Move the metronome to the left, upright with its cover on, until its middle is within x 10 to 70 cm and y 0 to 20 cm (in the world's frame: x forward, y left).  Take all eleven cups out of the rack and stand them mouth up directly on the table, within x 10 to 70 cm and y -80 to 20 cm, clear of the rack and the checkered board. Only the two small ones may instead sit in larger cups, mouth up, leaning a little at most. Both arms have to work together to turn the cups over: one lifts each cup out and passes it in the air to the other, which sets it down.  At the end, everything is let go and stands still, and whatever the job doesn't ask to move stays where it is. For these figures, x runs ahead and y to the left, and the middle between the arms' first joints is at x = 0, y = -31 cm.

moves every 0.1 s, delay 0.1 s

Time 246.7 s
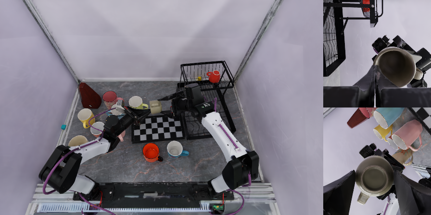C558 R499680370432558545517572433061 L487687367572496570495400501000

R498499499 L486499490499503499540
L486501493499501499540
R508503509501505498490 L484499494499499499510
R512505514501507497490 L482496497500498499507
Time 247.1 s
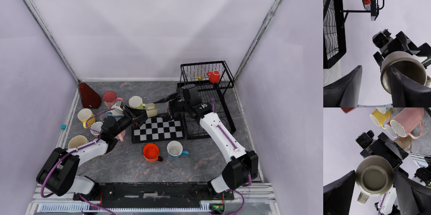C558 R494679365426555538519572434061 L486688365575497566495400502043

R511505513501507497490 L481495498500497498500
R511506512501507496490 L482495499501497498500
R509506510501506497490 L485496499500497498500
R506505506500504497490 L488495499
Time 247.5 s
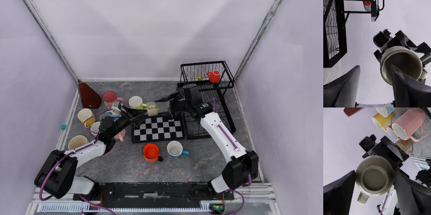C558 R496679368427555541518573434061 L483688364574498567495400502048

R503504503 L490494499
R501503500 L490494499
R500503499 L490495499
R500502498 L491495500
